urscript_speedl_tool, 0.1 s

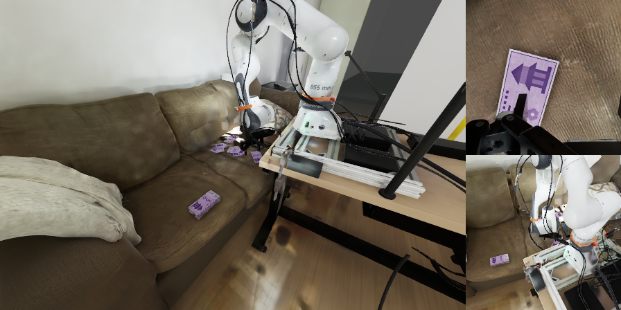R 122 547 843, 10 100 0, -93 9 -37, 88. Camera 779, 0 56 83, 100 0 0

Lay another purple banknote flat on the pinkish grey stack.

speedl(in_tool([-0.094, -0.104, 0.104, 0.01, -0.01, 0.42]), a=5)
rq_move(0)
